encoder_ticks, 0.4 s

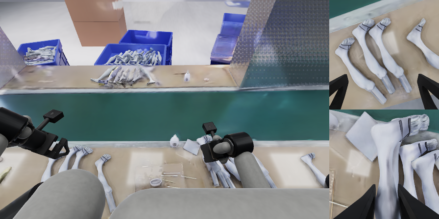R joints 25 15 -14 -136 5 83 6, 404 -120 77, 39 9 -92, 23 -97 1, 28. L joints 37 69 49 -130 24 74 -52, 365 450 179, 25 -7 -96, -30 -95 -1, 89. Torso joints 705. Base. Camera 64 61 693, 69 0 -72, 0 -100 0
2331,2221,1885,505,2110,2989,2119,28,2472,2828,2611,567,2321,2895,1453,89,705,0,0,2048

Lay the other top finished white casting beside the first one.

2326,2212,1885,471,2115,3032,2125,0,2472,2828,2611,567,2321,2895,1453,89,705,0,0,2048
